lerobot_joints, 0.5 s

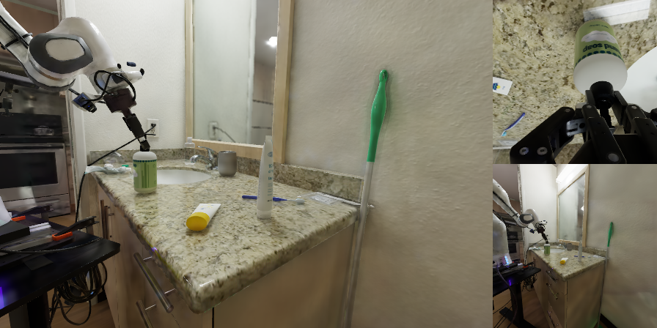R joints -24 -37 -26 -172 -36 161 20, 299 -253 152, 33 -26 -91, 62 79 0, 27. Camera -187 -799 201, 91 38 -15, 39 -92 3
{"j1.pos": -23.7, "j2.pos": -36.7, "j3.pos": -25.8, "j4.pos": -172.2, "j5.pos": -35.6, "j6.pos": 160.7, "j7.pos": 19.8, "grip.pos": 30}

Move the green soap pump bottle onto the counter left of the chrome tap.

{"j1.pos": -23.4, "j2.pos": -38.3, "j3.pos": -25.5, "j4.pos": -171.9, "j5.pos": -34.7, "j6.pos": 159.1, "j7.pos": 19.3, "grip.pos": 0}
